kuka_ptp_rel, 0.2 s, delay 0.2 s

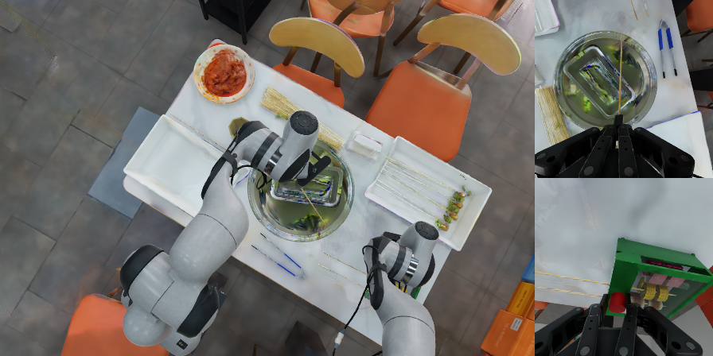R joints 17 19 -14 -125 -3 114 -13, 415 -282 80, -48 -15 -86, 31 -95 0, 33. L joints -11 12 4 -108 -4 110 101, 555 191 241, -17 -5 -98, -95 29 15, 2. Camera 352 144 1475, 12 8 -99, 52 -85 0

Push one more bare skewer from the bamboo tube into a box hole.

R: GRIP(32.9)
L: PTP_REL {A1 0.01, A2 -0.01, A3 -1.51, A4 -6.07, A5 -8.63, A6 5.57, A7 1.24}
L: GRIP(0.2)
